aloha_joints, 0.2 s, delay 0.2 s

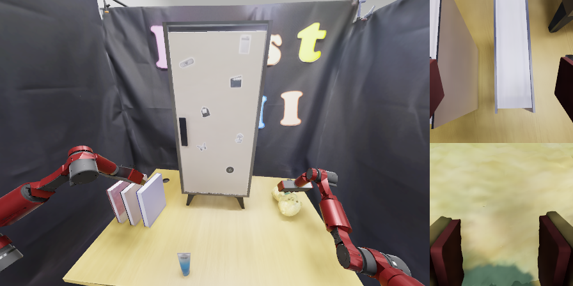R joints 151 -79 -81 -44 5 75 -15, 792 -450 105, 53 -1 -85, 0 -100 1, 29. L joints -137 -57 137 -117 -37 92 -41, 641 373 301, 56 -15 -81, -26 -97 -1, 64. Torso joints 565. Base. Camera 82 2 755, 91 0 -41, 0 -100 1
[-2.397, -0.995, 2.391, -2.037, -0.645, 1.605, -0.720, 0.70, 2.641, -1.378, -1.416, -0.768, 0.085, 1.307, -0.260, 0.32, 0.565, 0.000, 0.000, 0.000]

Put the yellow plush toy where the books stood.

[-2.418, -0.963, 2.364, -2.063, -0.695, 1.628, -0.716, 0.70, 2.627, -1.378, -1.416, -0.735, 0.090, 1.261, -0.265, 0.00, 0.565, 0.000, 0.000, 0.000]
